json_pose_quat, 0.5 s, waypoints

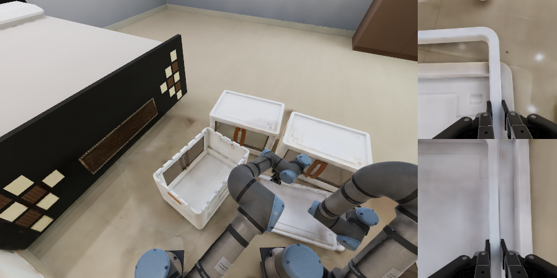R 225 -661 45, 21 -11 -97, -33 -94 4, 16. L 506 -386 43, 15 27 -95, 94 -33 5, 16. Camera -65 66 1138, 65 -2 -76, -3 -100 0
{"right": {"position": [0.225, -0.661, 0.045], "rotation": [0.040, 0.980, -0.161, 0.113], "gripper": 0.016}, "left": {"position": [0.506, -0.386, 0.043], "rotation": [0.067, -0.803, -0.575, -0.140], "gripper": 0.016}}

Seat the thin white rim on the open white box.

{"right": {"position": [0.228, -0.652, 0.154], "rotation": [0.017, 0.989, -0.112, 0.093], "gripper": 0.000}, "left": {"position": [0.481, -0.352, 0.158], "rotation": [0.098, -0.773, -0.612, -0.135], "gripper": 0.000}}
